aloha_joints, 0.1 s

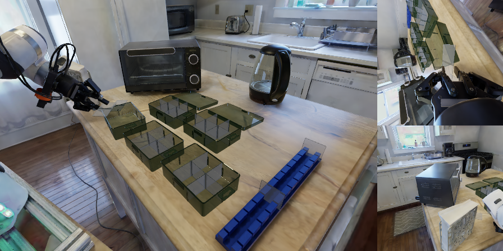R joints -26 16 60 -150 -79 112 67, 404 71 56, 42 -67 -61, -33 52 -79, 36. Camera 9 -560 384, 71 45 -54, 52 -85 -4
[-0.454, 0.280, 1.040, -2.617, -1.386, 1.955, 1.174, 0.40]

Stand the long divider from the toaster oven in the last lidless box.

[-0.450, 0.292, 1.036, -2.611, -1.389, 1.952, 1.177, 0.40]
